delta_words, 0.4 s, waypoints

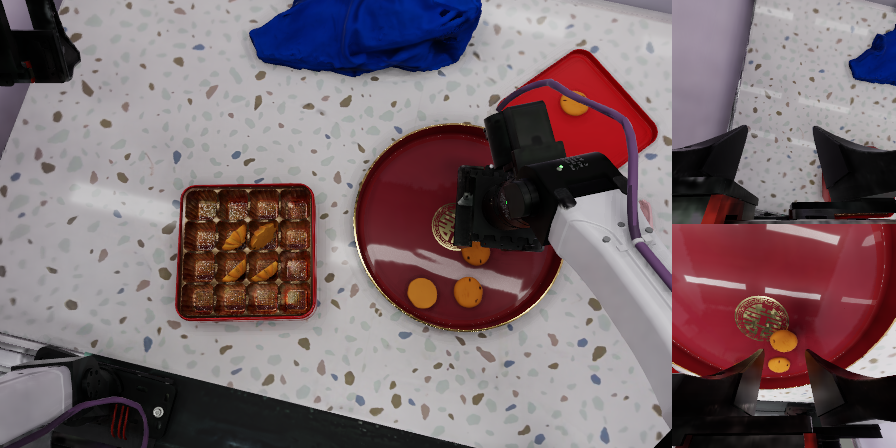R 209 691 130, 2 99 15, 100 -1 -8, 57. L -336 515 309, 1 71 70, 100 0 -1, 89. Camera 735, 1 98 21, 100 -1 0

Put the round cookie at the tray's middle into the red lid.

R left 2 down 29 near 2 tipaway 0 open 1 L right 0
